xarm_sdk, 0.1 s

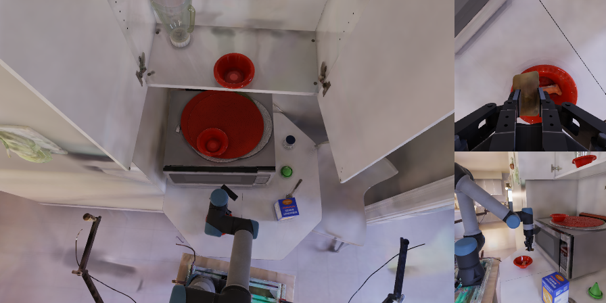R 383 135 147, 2 0 -100, -51 -86 -2, 21. Camera 140 55 1596, 36 7 -93, 19 -98 0
arm.set_servo_cartesian([383.4, 135.2, 146.5, -179.1, -1.0, -30.9])
arm.set_gripper_position(206)

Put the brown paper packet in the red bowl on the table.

arm.set_servo_cartesian([339.2, 133.1, 95.2, -179.8, -0.3, -25.5])
arm.set_gripper_position(0)
